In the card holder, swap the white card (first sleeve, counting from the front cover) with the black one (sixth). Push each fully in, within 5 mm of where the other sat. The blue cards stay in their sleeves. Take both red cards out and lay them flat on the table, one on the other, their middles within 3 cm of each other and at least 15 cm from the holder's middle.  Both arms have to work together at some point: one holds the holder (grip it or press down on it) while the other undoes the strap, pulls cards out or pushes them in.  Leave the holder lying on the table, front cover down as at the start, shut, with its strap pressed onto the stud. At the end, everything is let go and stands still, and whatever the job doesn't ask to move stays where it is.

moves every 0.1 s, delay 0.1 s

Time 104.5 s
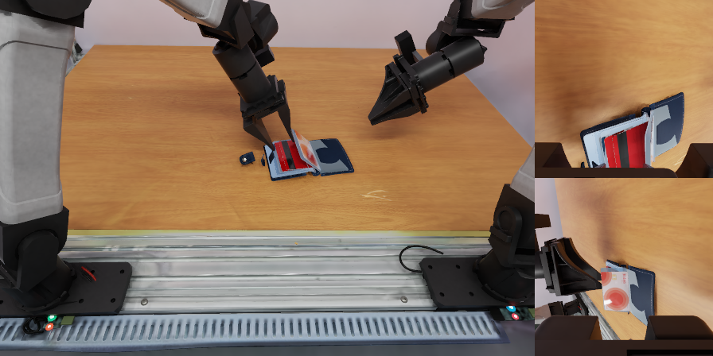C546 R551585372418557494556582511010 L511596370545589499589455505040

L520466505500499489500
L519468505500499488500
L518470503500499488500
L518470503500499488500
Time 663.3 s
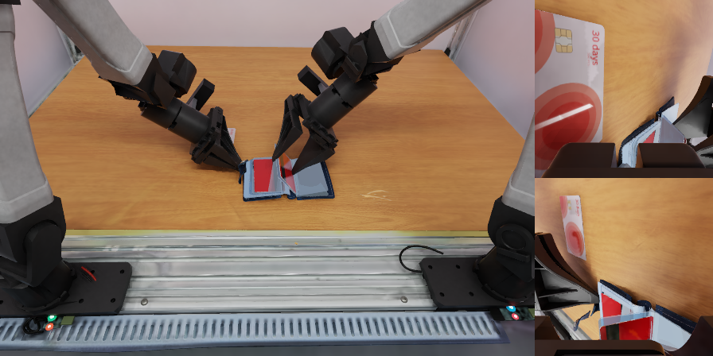C546 R511599355435575490574566510046 L492603359577564500564423505000

R497484499501502505500 L497507499500499504500
R497484500502502504500 L498506500500499504500
R497484500502502504500 L498506499500499504500
R497484500501502504500 L497506499500499504500
R497484501502502504500 L497506500500499504500
R497484501502502504500 L498506499500499504500
R497484500502502504500 L498506500500499504500
R497484501502502504500 L498506500500499504500
R497484501502502504500 L498506499500499504500
R497484501502502504500 L497506499500499504500
R497484501502502504500 L498506499500499504500
R497483501502502504500 L498506499500499504500
R498482501502502504500 L498506499500499504500
R498482501502502504500 L497506499500499504500
R498481500502502504500 L497506499500499504500
R498481500502502504500 L498506499500499504500
R497481500502502504500 L498506499500499504500
R497481500502502504500 L498506499500499504500
R498481500502502504500 L497506499500499504500
R498481500502502504500 L497506499500499504500
R497481500502502504500 L497506499500499504500
R497481500502502504500 L498506499500499504500
R498481500502502504500 L498506499500499504500
R498481500502502504500 L497506499500499504500
R498481500502502504500 L497506499500499504500
R497481500502502504500 L497507499500499504500
R497481500502502504500 L498506500500499504500
R497481500502502504500 L498506499500499504500
R498481500502502504500 L498506499500499504500
R498481500502502504500 L497506499500499504500
R498481500502502504500 L498506499500499504500
R497481500502502504500 L498506499500499504500
R497479500502502504500 L497507499500499504500
R497478500502502504500 L497507499500499504500
R496476500502502504500 L498506499500499504500
R496475500502502504500 L498506499500499504500
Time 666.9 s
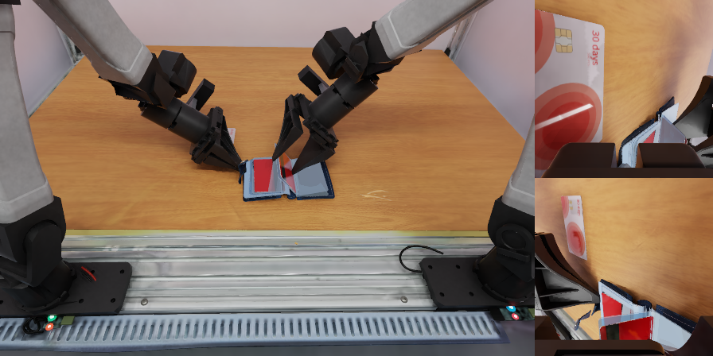C546 R511598355434575490574567510046 L492603359577564500564423505000

R496475501502502504500 L497506499500499504500
R497476501502502503500 L497506499500499504500
R498477501502502503500 L498506499500499504500
R499479501502502502500 L498506499500499504500
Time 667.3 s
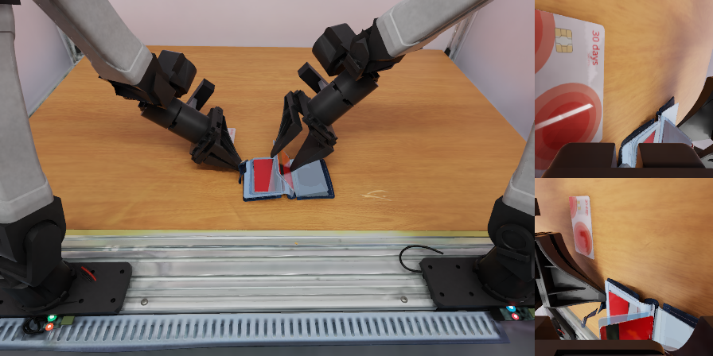C546 R510597355433573490573568510046 L492603359577564500564423505000

R499480501502502502500 L498506499500499504500
R499480501502502502500 L497506499500499504500
R500480501502502502500 L497506499500499504500
R500480501502502502500 L498506500500499504500
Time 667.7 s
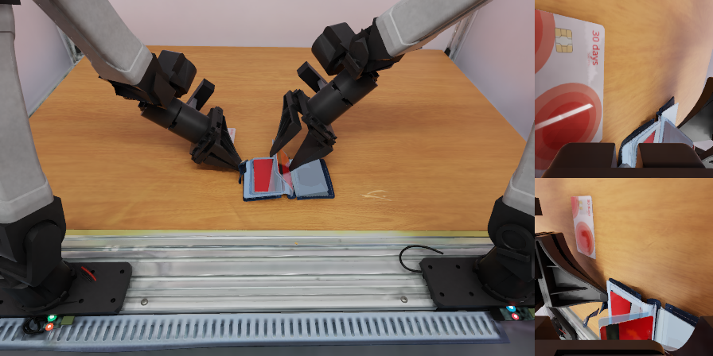C546 R509597355432573490572568510046 L492603359577564500564423505000

R500483501 L497507500500499504500
R500489500 L497507499500499504500
R500495500 L497507499500499504500
L497507499500499504500
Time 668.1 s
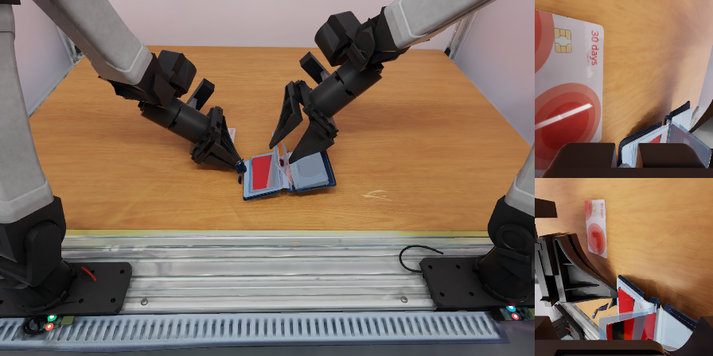C546 R509592355431572493571570509046 L492602359577564500564423505000

L497507499500499504500
L497507499500499504500
L497507499500499504500
L497507499500499504500
L497507499500499504500
L497507499500499504500
R500503500 L497507499500499504500
R499505500500500498500 L497507499500499504500
R499507500 L497507499500499504500
R499508501500500497500 L497507499500499504500
R498510501500500497500 L497507499500499504500
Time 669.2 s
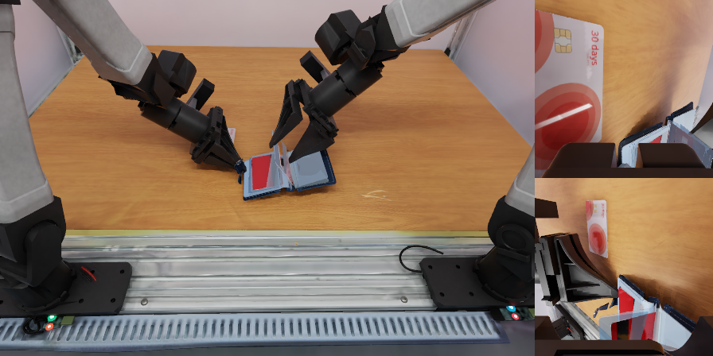C546 R509592355431572493571569510046 L492602359577564500564423505000

R498512501500500496500 L497507499500499504500
R497514501500500493500 L497507499500499504500
R496515500500500490500 L497507499500499504500
R495516501500500488500 L497507499500499504500
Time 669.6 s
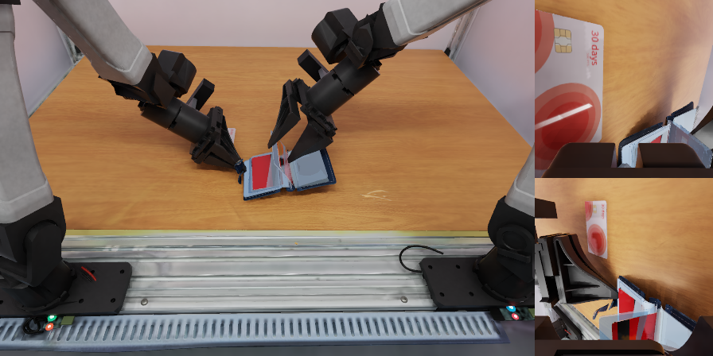C546 R508592355433574494574567511046 L492602359577564500564423505000

R496519500499500487500 L497507499500499504500
R497520501499500486500 L497507499500499504500
R499520501499501486500 L497507499500499504500
R499519501499501486500 L497507499500499504500
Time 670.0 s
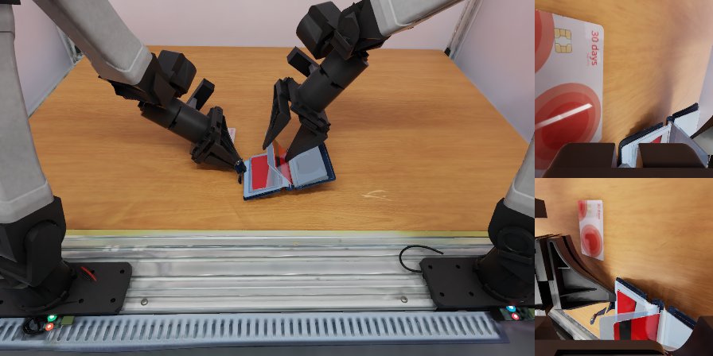C546 R507592355442581494581558512046 L492602359577564500564423505000

R500519501499501486500 L497507499500499504500
R499519501499501485500 L497507499500499504500
R500520501499501485500 L497507499500499504500
R499520501499501485500 L497507499500499504500
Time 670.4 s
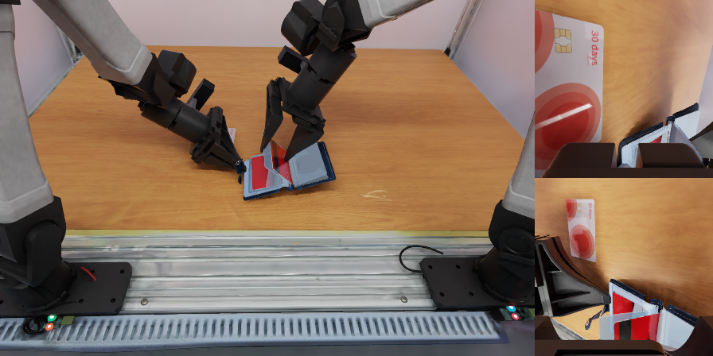C546 R506592355453588495587548512046 L492602359577564500564423505000

R500520501499501485500 L497507499500499504500
R500520501500501484500 L497507499500499504500
R501521501500501484500 L497507499500499504500
R501521501500501484500 L497507499500499504500
